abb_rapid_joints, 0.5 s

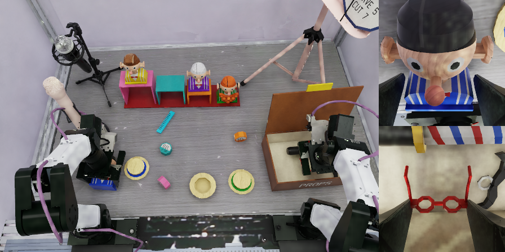R joints -15 60 31 -42 -4 -20, 173 -353 47, 33 -1 -94, 8 -100 4, 67. L joints 4 77 36 -47 1 11, 158 322 25, 2 0 -100, -11 -99 -1, 85. Camera -167 13 957, 49 3 -87, -2 -100 -4
T_ROB_R: MoveAbsJ [-15.4,60.0,30.7,-41.7,-4.3,-19.7], vmax, fine, tool0;
T_ROB_R: g_MoveTo 66.9;
T_ROB_L: MoveAbsJ [4.1,76.6,36.0,-46.9,0.6,10.5], vmax, fine, tool0;
T_ROB_L: g_MoveTo 85.4;

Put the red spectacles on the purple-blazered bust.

T_ROB_R: MoveAbsJ [-11.1,36.6,31.6,-47.1,-2.9,-15.1], vmax, fine, tool0;
T_ROB_R: g_MoveTo 26.1;
T_ROB_L: g_MoveTo 86.8;
